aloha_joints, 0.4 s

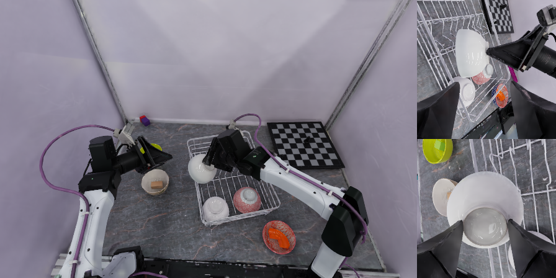R joints 47 102 91 -29 9 51, 341 60 219, 62 44 -65, 6 -85 -52, 54. L joints 12 59 57 -26 51 -33, 290 220 298, 70 -65 -31, -18 -57 80, 59. Camera -120 47 885, 65 3 -76, 5 -100 0
[0.211, 1.036, 0.988, -0.459, 0.884, -0.583, 0.71, 0.815, 1.785, 1.582, -0.513, 0.164, 0.882, 0.65]

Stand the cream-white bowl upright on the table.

[0.147, 1.258, 0.909, 0.116, 1.198, -1.287, 0.71, 0.611, 1.549, 1.051, 0.230, -0.357, 1.284, 0.45]
